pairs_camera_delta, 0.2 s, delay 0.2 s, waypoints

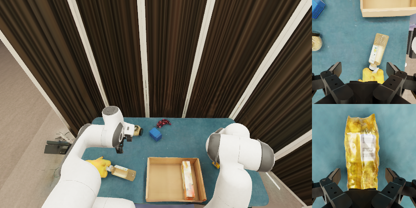R 519 419 1097, 0 68 73, 65 56 -52, 85. L -202 252 862, 0 68 73, -4 73 -68, 85. Camera 1120, 0 -68 -73

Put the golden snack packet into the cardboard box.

R: position x=+0 y=-1 z=+0 rotation rx=-0.1 ry=+0.3 rz=+0.1 grip=-44
